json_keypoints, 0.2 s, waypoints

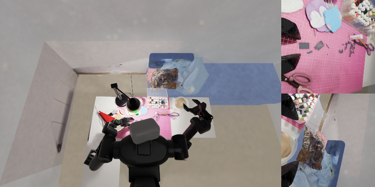R 385 -435 240, 76 33 -56, 40 -92 1, 92. L 226 92 27, 10 -69 -72, -99 -15 0, 34. Camera 80 8 1394, 32 0 -95, -2 -100 -1
{"right": {"points": [294.1, -474.0, 307.7, 362.8, -383.4, 239.7, 407.6, -486.5, 240.5]}, "left": {"points": [214.0, 174.9, 113.4, 199.5, 88.3, 27.4, 252.5, 96.3, 27.1]}}

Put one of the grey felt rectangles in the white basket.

{"left": {"points": [215.6, 170.0, 111.2, 201.4, 83.4, 25.2, 254.0, 91.4, 24.9]}}
